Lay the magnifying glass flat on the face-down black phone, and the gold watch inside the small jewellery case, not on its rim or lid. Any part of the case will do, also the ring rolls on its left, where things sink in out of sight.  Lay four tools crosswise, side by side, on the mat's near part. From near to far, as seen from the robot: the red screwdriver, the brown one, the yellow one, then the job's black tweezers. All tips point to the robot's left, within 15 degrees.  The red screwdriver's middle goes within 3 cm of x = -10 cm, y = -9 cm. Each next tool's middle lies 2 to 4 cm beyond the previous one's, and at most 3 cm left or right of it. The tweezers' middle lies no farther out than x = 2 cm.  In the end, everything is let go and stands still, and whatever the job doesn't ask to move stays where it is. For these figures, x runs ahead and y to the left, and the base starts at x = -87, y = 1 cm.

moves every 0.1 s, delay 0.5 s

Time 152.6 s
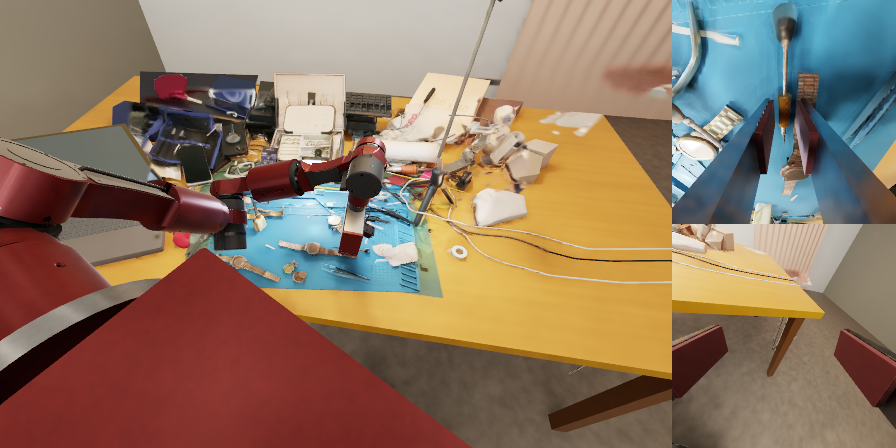C549 R644643252558534574581471450092e575644127 L507663373488599502485500401016e443619372 E537549

L501478500
L501494501
hold
hold
L503500496500502499500e498498502
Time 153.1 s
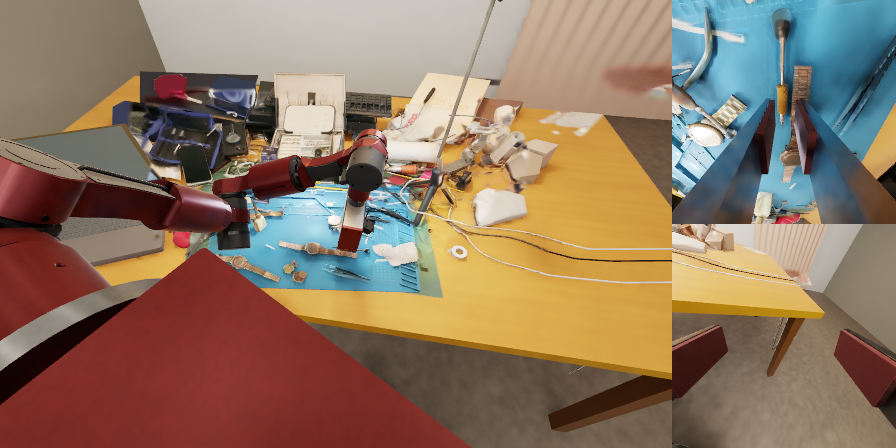C549 R644643252558534574581471450092e575644127 L506657372487599502484500401016e445618372 E537549

L510502484501506495500e495493507
L513505470501510493500e491487513
L508507460499512493500e489484515
L501508459497511494500e489486513
L497507472497507497500e493490508
L498503490499503500500e498496503
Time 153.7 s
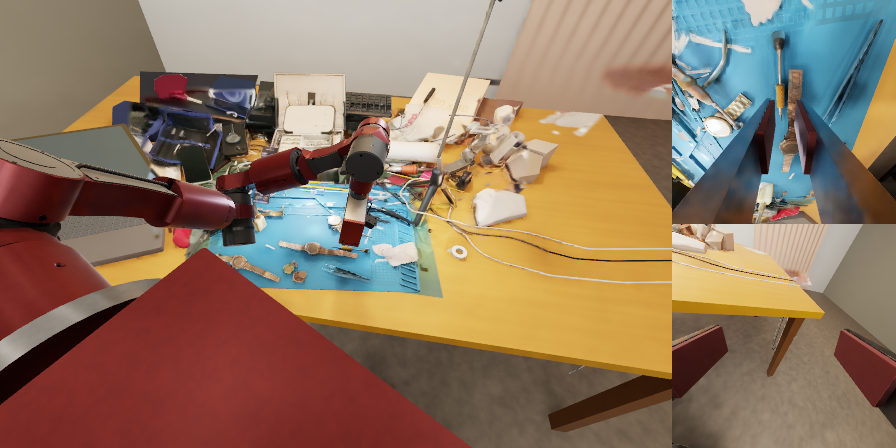C549 R644643252558534574581471449092e575644127 L508653370490599502482500402016e447615374 E537549

hold
hold
hold
hold
L500503500500500500507
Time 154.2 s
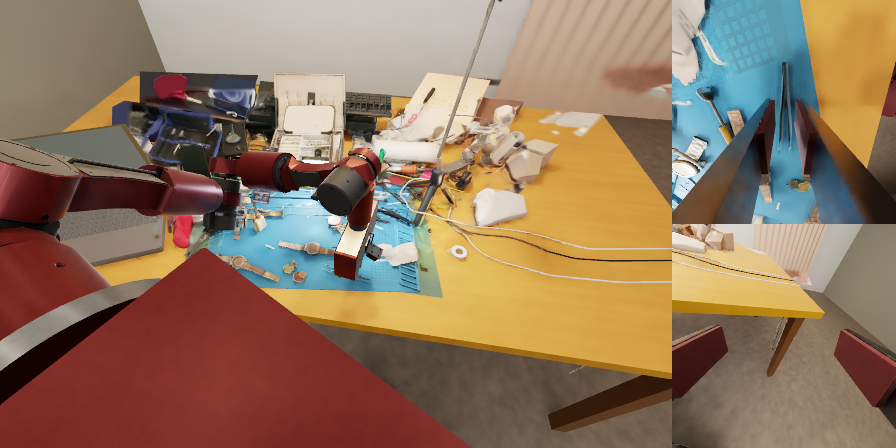C549 R644643252558534574581471450092e575644127 L511656353500600500465500406016e442610379 E537549

L500506500500500500507
L499507500e499522486
L499506500e500527481
L500506498
L500505500
L500505500e500519485
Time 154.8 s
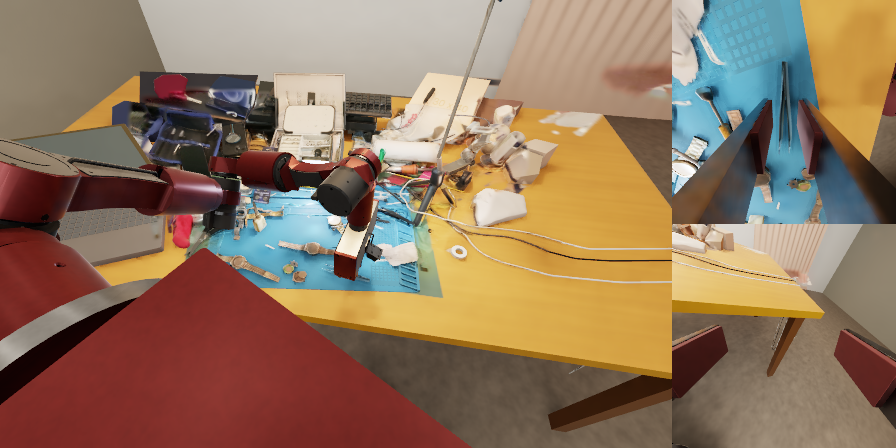C549 R644643252558534574581471450092e575644127 L511657353500600500465500406021e442610379 E537549

L499504500500501499500e502524480
L499504498
L500504499
L500504500e503513487
L500503500e504516483
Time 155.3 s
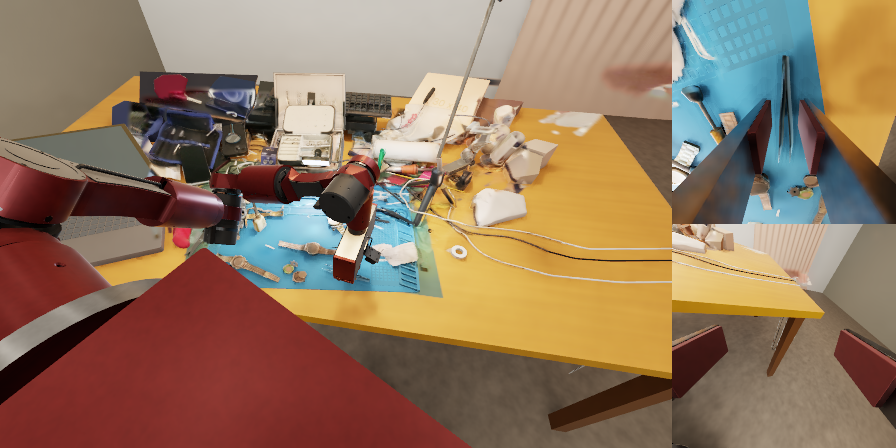C549 R644643252558534574581471450092e575644127 L510660353500600500465500406022e442617374 E537549

L500503499
L499504500
L500504500
L500503500e503510488
L500503500e504512486
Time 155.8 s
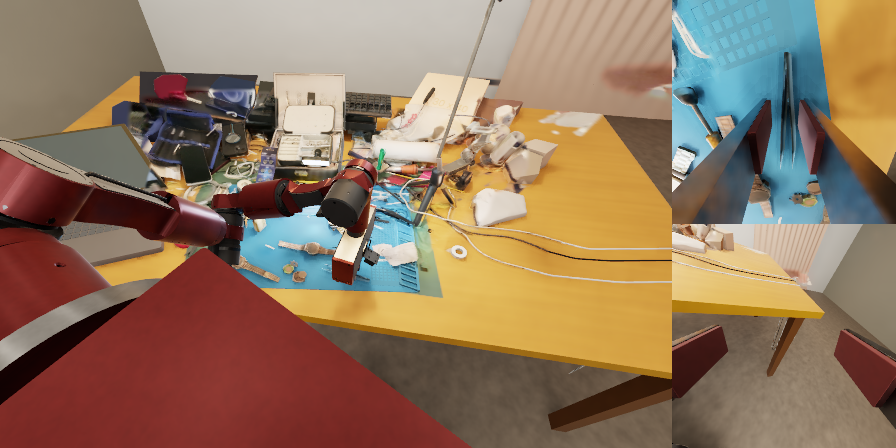C549 R644643252558534574581471450092e575644127 L510662353501600500465500406022e443625367 E537549

L500503499
L499503500
hold
Le502503496
Le502503496
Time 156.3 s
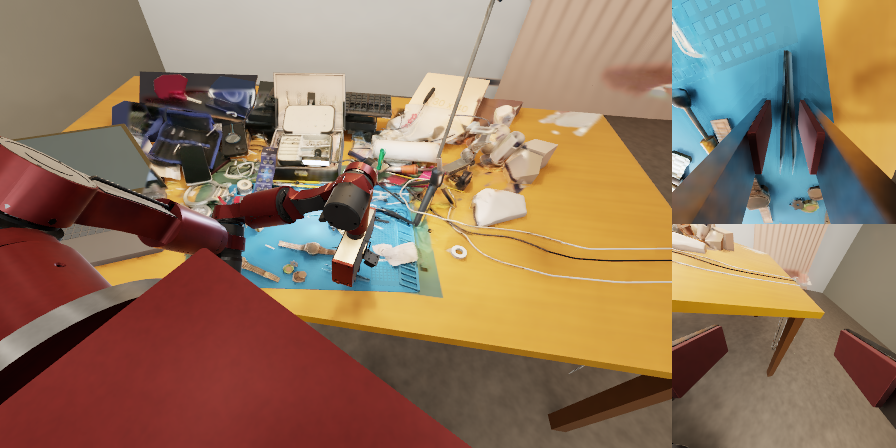C549 R644643252558534574581471450092e575644127 L510663353501600500465501407022e443629363 E537549

hold
hold
hold
L500500500499501500495
L500500500499501500495
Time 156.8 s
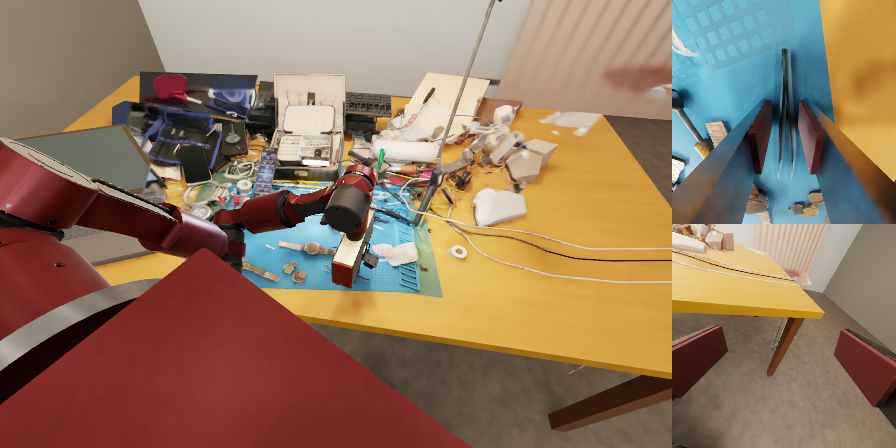C549 R644643252558534574581471450092e575644127 L510664353501600500465500406022e443631361 E537549

L500500501500500500491
L500500500500500500495
L500500500500500500494
L500500500500500500495
L500500500500500500495
L500500500500500500495
hold
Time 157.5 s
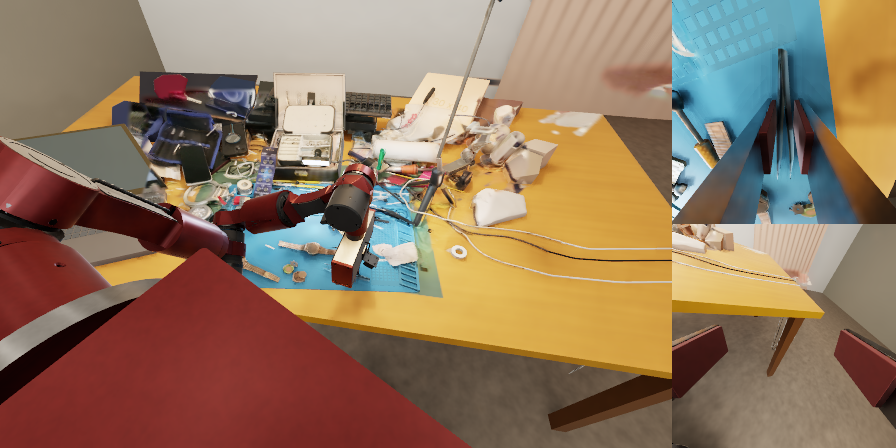C549 R644643252558534574581471450092e575644127 L510664353501600500464500407013e443631361 E537549

hold
hold
L500500500500500500505
hold
hold
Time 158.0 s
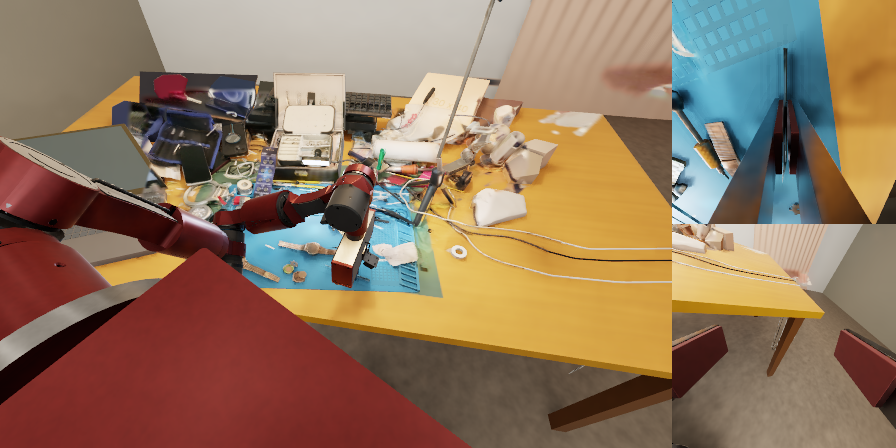C549 R644643252558534574581471450092e575644127 L510664353501600500464500407003e443631361 E537549

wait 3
L500498500
L500497500
L500495500
L500494500
L501483506e511497500
L501472512e515490504
L501482508
L501495502
hold
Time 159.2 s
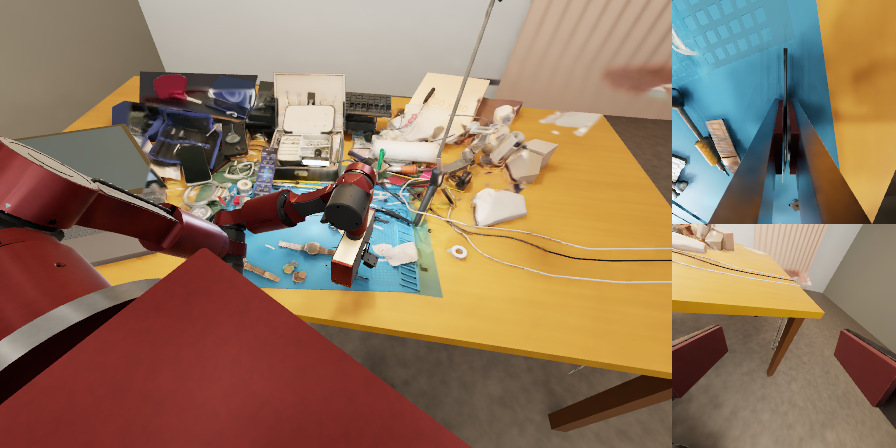C549 R644643252558534574581471450092e575644127 L510663353500600500464500407003e444631361 E537549

hold
hold
L502502505e498494507
L505505519500498501500e490479525
L506507536501494501500e481461541
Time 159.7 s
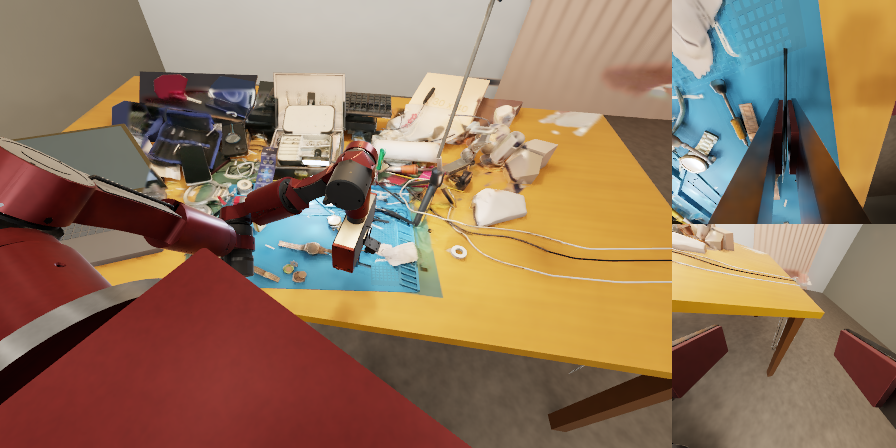C549 R644643252558534574581471450092e575644127 L510655357501600500465500406003e447627363 E537549

L502507548501490501500e475451546
L497505549500489500500e475453539
L496501536501491499500e481468524
L497499516501496500500e492486509
L499499503
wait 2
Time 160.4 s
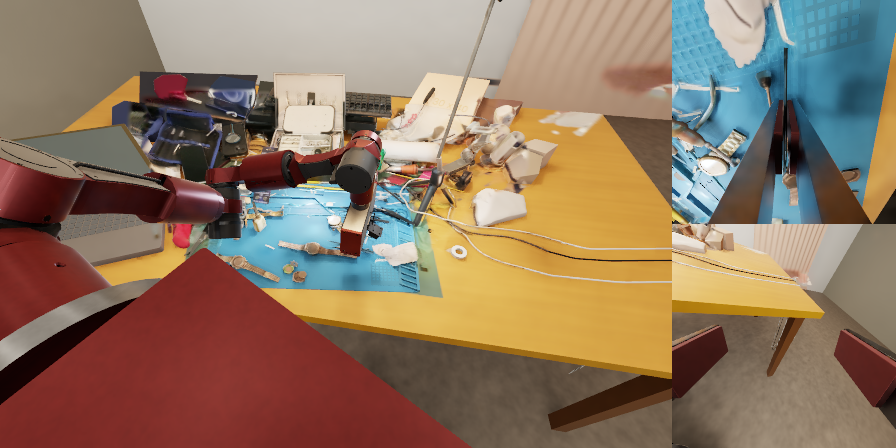C549 R644643252558534574581471450092e575644127 L513659371500600499473499404003e441614377 E537549

hold
L500501500
L500503500
L501503501e503516490
L500503501e504520487
L500504499
L500504499
L500503500
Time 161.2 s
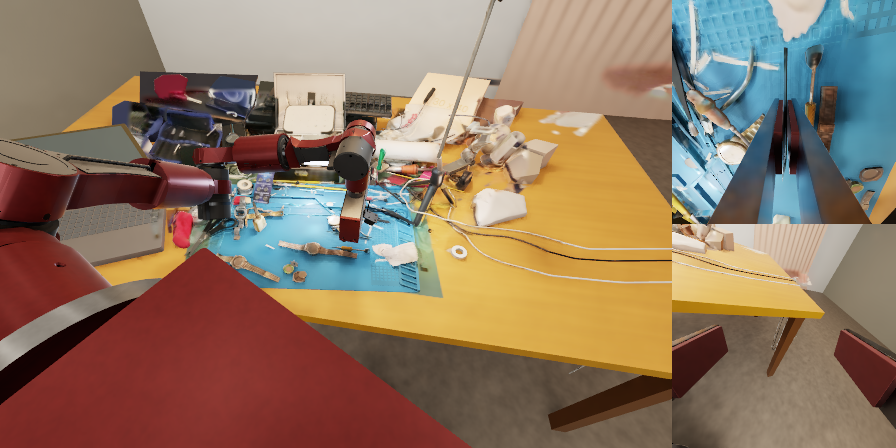C549 R644643252558534574581471449092e575644127 L511659378500600500480500402003e436606382 E537549

L500503500e502511492
L500504501e503512491
L501504500
L500503500
L500503500
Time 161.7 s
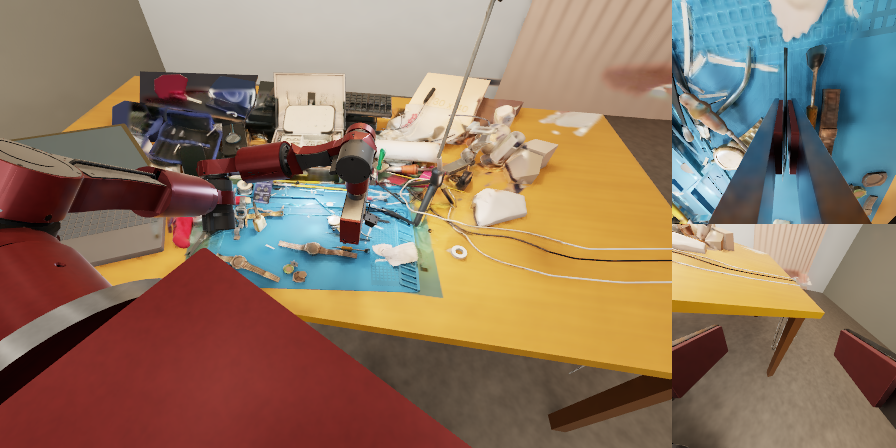C549 R644643252558534574581471449092e575644127 L511661378500600500480500402003e437611379 E537549

L500503500
L500503500e501508494
L500503500e501509493
L500503499
L500502500
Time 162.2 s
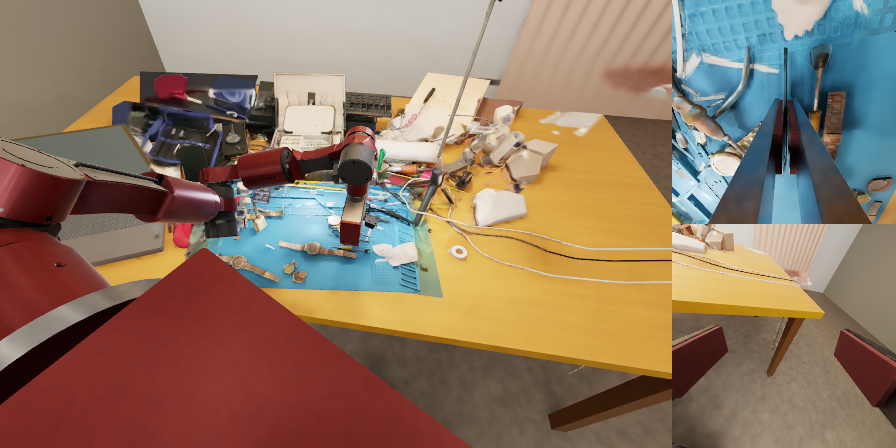C549 R644643252558534574581471449092e575644127 L511662378500600500480500402003e438615377 E537549

L500502500
hold
hold
hold
hold
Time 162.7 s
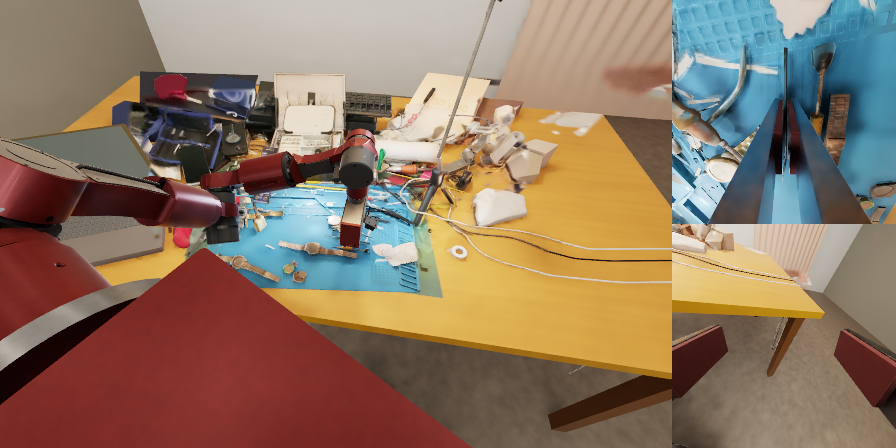C549 R644643252558534574581471449092e575644127 L512664378500600500480500402003e438617375 E537549

L500501501500500500514
L500500501500500500510
hold
hold
hold
hold
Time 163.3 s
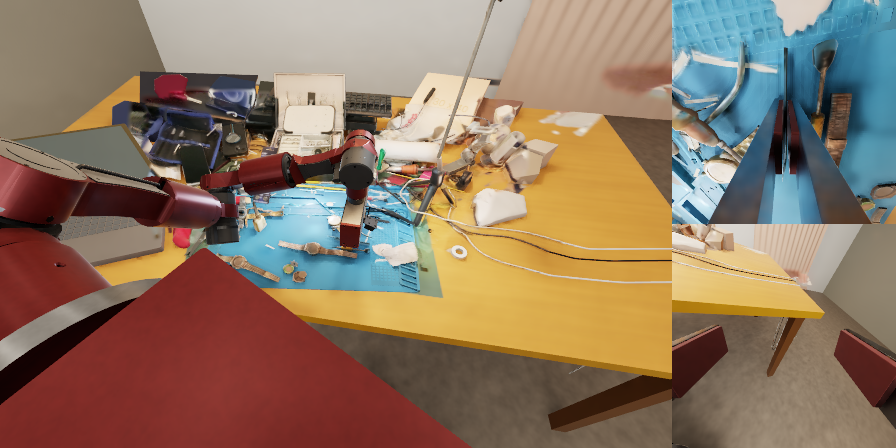C549 R644643252558534574581471449092e575644127 L511664378500600500480500402008e438617375 E537549

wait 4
L500499499500500500506
L500497499500500500506
L500479500
L500461501
L501474501500523499500
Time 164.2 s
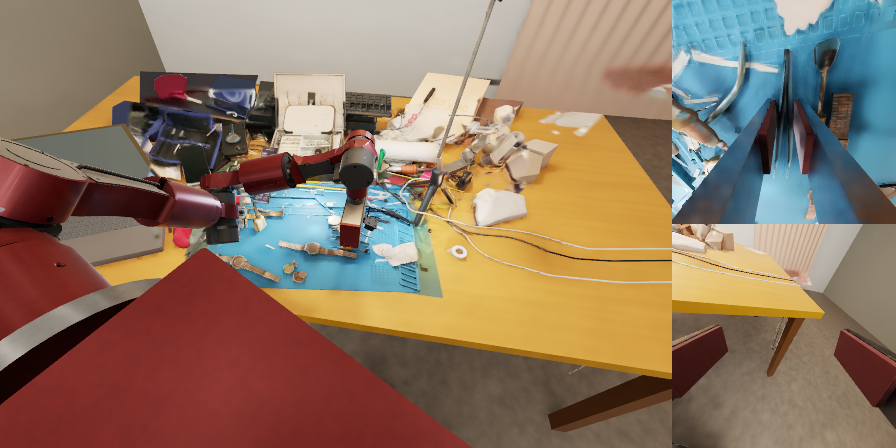C549 R644643252558534574581471449092e575644127 L511664378500600500480500402014e438617375 E537549

L500493500500546499500
L499499500500550500500
L500500501500550500500
L500500501500549500500e499495503
L499499501501550500500e500499501
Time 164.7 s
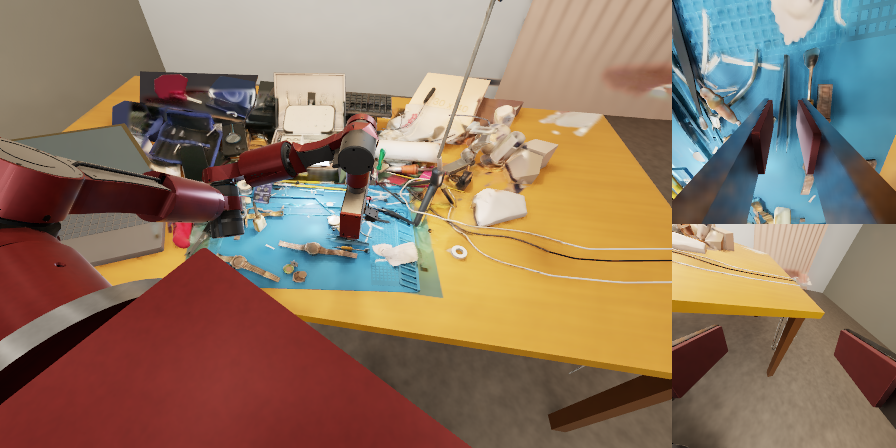C549 R644643252558534574581471449092e575644127 L512655378500600500472500404019e440613377 E537549

L499500500501550500500
L500500500500549500500
L500499501500549500500e500498501
L500499500500550500500e502504498
L499500499500527500500
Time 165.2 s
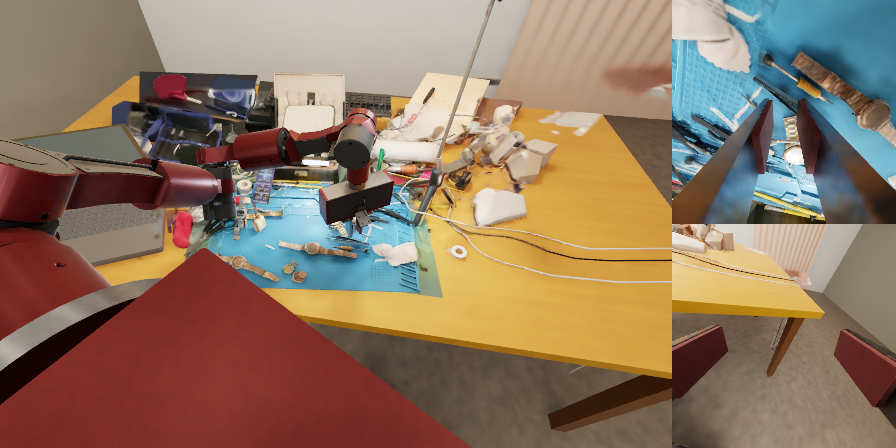C549 R644643252558534574581471449092e575644127 L512654378501600499404500471019e438606383 E537549

L500500500500504500500
hold
hold
L500500501500502500500e500499501
L501500503500506500500e500495503
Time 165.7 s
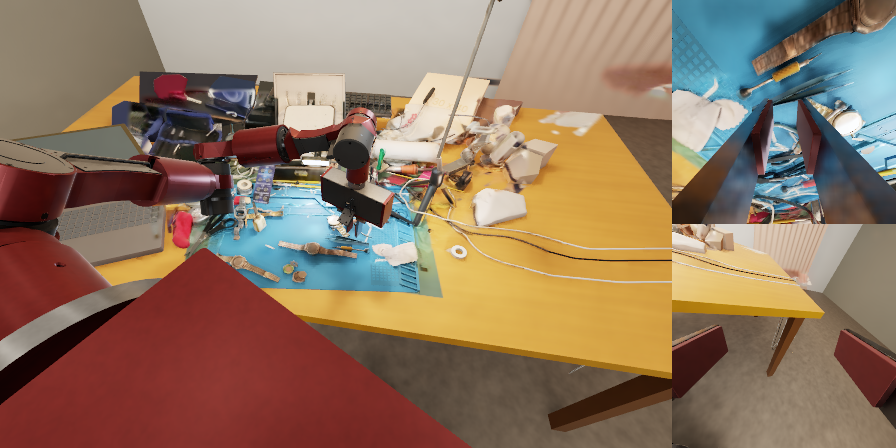C549 R644643252558534574581471449092e575644127 L511654379501600500419501558019e437604384 E537549

L502501506500511501500e500490505
L502501511500516501500e499486507
L502501514500518500500e497483508
L502500516500519500500e497481509
L502500518500520500500e497480509
L501500518500520500500e497480508
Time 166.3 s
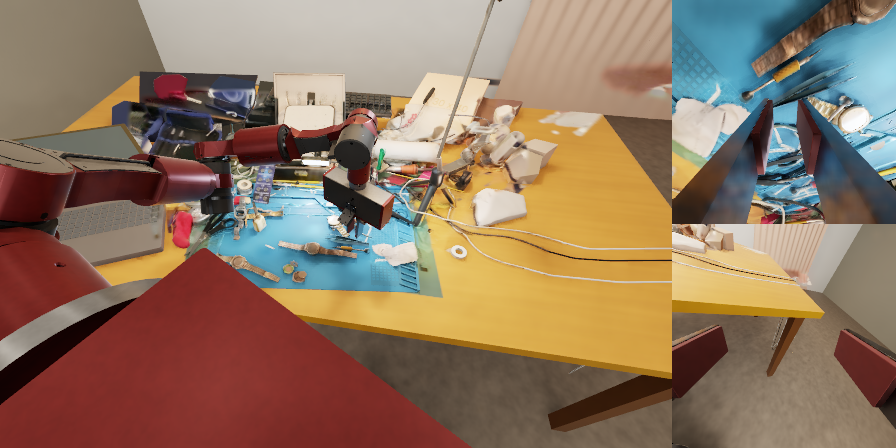C549 R644643252558534574581471449092e575644127 L512654379500600499424501565019e437602384 E537549

L500499518500518500500e497482507
L500498516501514499500e497484506
L500499513501511499500e497488504
L500499508500507500500e499493502
L500499503e500497501
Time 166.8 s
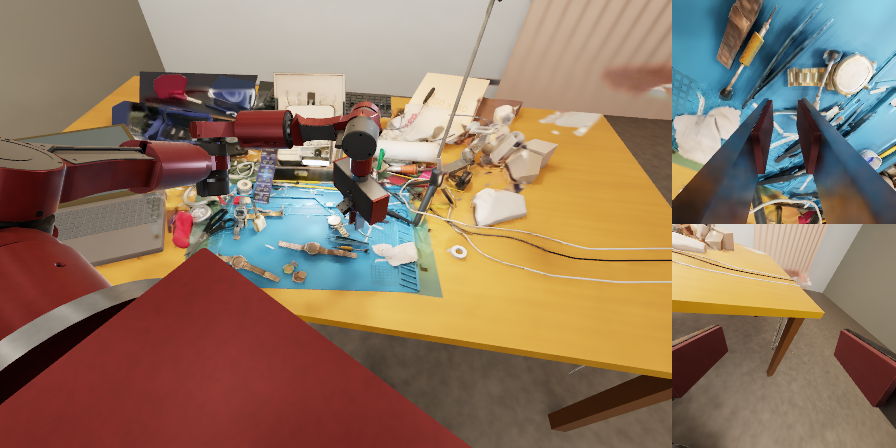C549 R644643252558534574581471449092e575644127 L513655386500600499453501588019e437593388 E537549

hold
hold
hold
hold
L500502500
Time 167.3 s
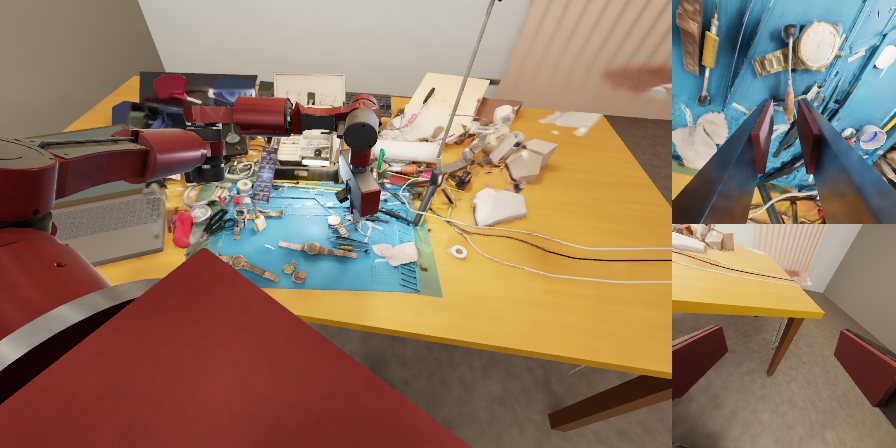C549 R644643252558534574581471449092e575644127 L513654393500600499472501596019e436587391 E537549

L500503501
L500503501e502519493
L500503501e503525491
L501504499
L501504500
L500503501e502514494
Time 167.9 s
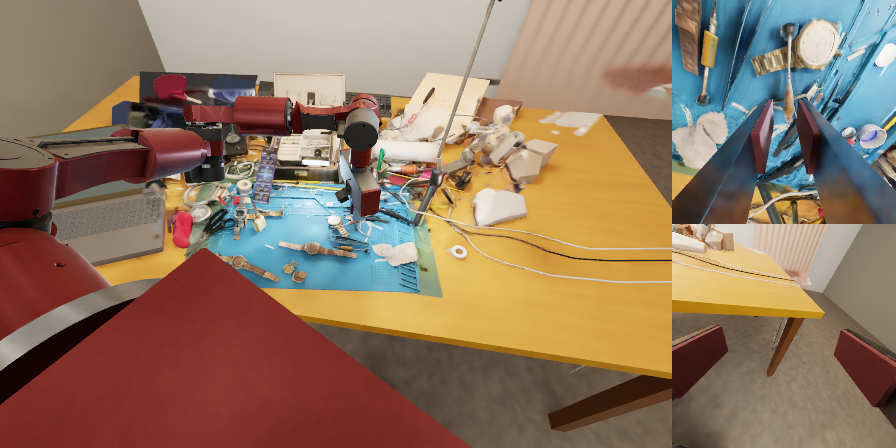C549 R644643252558534574581471449092e575644127 L514655393500600499473501596019e436587391 E537549

L500503501e502517493
L501504500
L501503500
L500503500
L500503501
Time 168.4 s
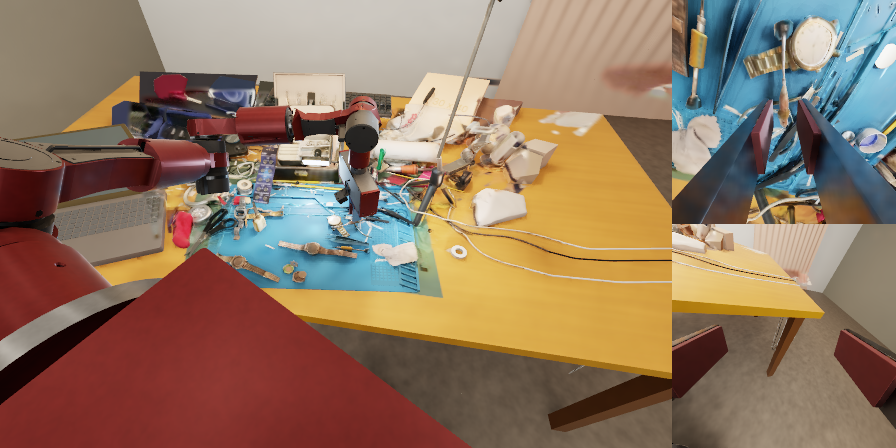C549 R644643252558534574581471449092e575644127 L513656394500600500472500596019e436593389 E537549

L500503501e501508496
L500503501e501509496
L500503500
L500503500
L500503500
